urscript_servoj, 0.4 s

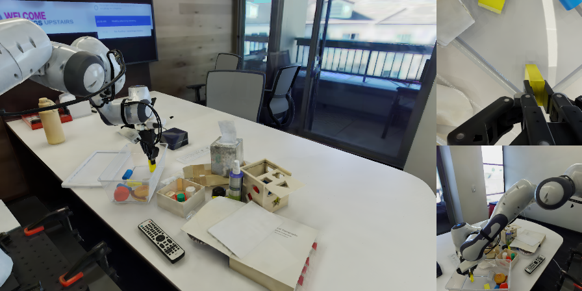R joints 17 72 12 -66 -21 137 44, 669 320 59, 3 -3 -100, 14 99 -3, 15. Camera 41 -599 649, 69 58 -43, 64 -77 -1
servoj([0.3038, 1.2570, 0.2176, -1.1462, -0.3747, 2.3884, 0.7652])
rq_move(212)

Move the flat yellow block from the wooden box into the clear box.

servoj([0.3065, 1.2578, 0.2159, -1.1429, -0.3692, 2.3825, 0.7705])
rq_move(254)
